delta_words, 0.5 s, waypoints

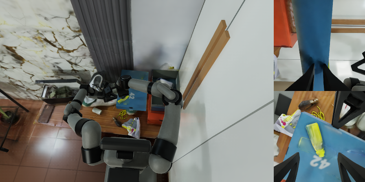R -92 987 536, -8 100 -4, -35 0 93, 59. L -139 1080 563, 100 0 -10, 0 -100 1, 13. Camera 1346, 1 87 49, 100 -1 0

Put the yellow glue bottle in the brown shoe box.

R right 9 down 58 near 1 tipaway 0 open 1 L right 0 tipaway 0 close 13
